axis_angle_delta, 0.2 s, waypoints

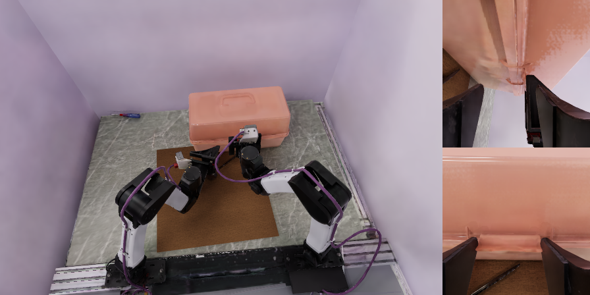R 438 -105 148, 99 3 -10, 3 -100 1, 67. L 403 1 116, 94 -33 -8, 8 -3 100, 56. Camera -117 5 946, 55 -3 -84, -8 -100 -2

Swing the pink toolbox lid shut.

right position: 0.1 -0.1 0.1; rotation: 0.30 0.90 -0.33 0.6; gripper: 8.0
left position: 0.8 0.0 -0.1; rotation: 0.90 0.18 0.39 0.3; gripper: 5.6
